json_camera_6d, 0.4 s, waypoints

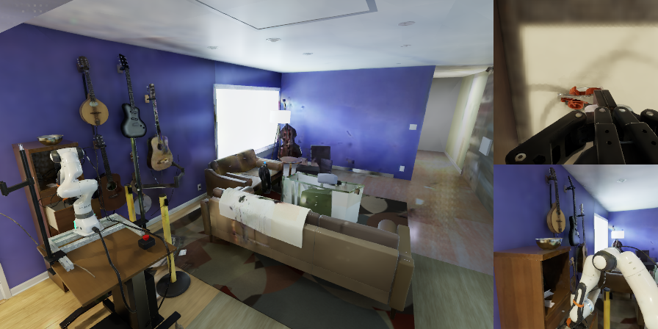R -1603 470 2258, 0 96 28, -84 -15 52, 2. Camera 1016, 0 -96 -28
{"arm": {"position": [-1.603, 0.470, 2.258], "rotation": [-0.540, 0.235, -0.808, -0.842, -0.155, 0.517], "gripper": 0.002}}

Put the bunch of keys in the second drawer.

{"arm": {"position": [-1.602, 0.483, 2.261], "rotation": [-0.541, 0.234, -0.808, -0.841, -0.153, 0.519], "gripper": 0.036}}
